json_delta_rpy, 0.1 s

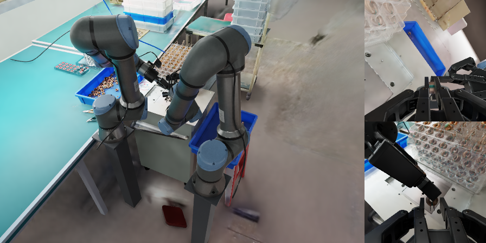R 341 121 120, 54 54 -65, 71 -71 0, 29. L 358 138 129, 15 -86 -50, -50 -50 71, 11. Camera -547 -486 962, 61 37 -70, 52 -85 0

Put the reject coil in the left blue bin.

{"right": {"position": {"x": 1.7, "y": -13.6, "z": 2.1}, "rotation": {"roll": -0.4, "pitch": 0.1, "yaw": -0.3}, "grip": 0.40}, "left": {"position": {"x": -1.6, "y": 6.8, "z": 4.0}, "grip": 0.00}}
